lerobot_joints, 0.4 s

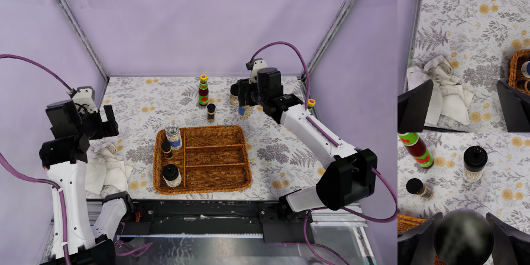R joints 20 85 71 -19 5 2, 414 -168 234, 82 21 -53, 26 -97 1, 58. L joints 15 50 63 -49 8 5, 246 357 277, 81 10 -58, 12 -99 0, 85. Camera -121 12 855, 50 2 -86, 1 -100 -2
{"right_j1.pos": 20.0, "right_j2.pos": 85.5, "right_j3.pos": 70.8, "right_j4.pos": -18.9, "right_j5.pos": 4.9, "right_j6.pos": 2.0, "right_grip.pos": 68, "left_j1.pos": 15.3, "left_j2.pos": 50.2, "left_j3.pos": 62.7, "left_j4.pos": -49.4, "left_j5.pos": 8.4, "left_j6.pos": 5.0, "left_grip.pos": 99}

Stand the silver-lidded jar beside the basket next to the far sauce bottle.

{"right_j1.pos": 24.4, "right_j2.pos": 99.2, "right_j3.pos": 84.5, "right_j4.pos": -18.5, "right_j5.pos": 7.9, "right_j6.pos": 4.1, "right_grip.pos": 51, "left_j1.pos": 15.3, "left_j2.pos": 50.2, "left_j3.pos": 62.7, "left_j4.pos": -49.4, "left_j5.pos": 8.4, "left_j6.pos": 5.0, "left_grip.pos": 100}
